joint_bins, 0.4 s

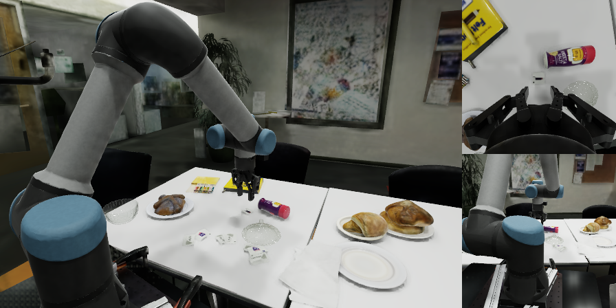R joints -189 -57 101 -134 -90 5, 624 34 81, 0 0 -100, -25 -97 1, 51. Camera -164 -453 512, 79 55 -28, 57 -82 -2

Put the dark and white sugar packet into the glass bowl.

128 136 130 119 129 131 153
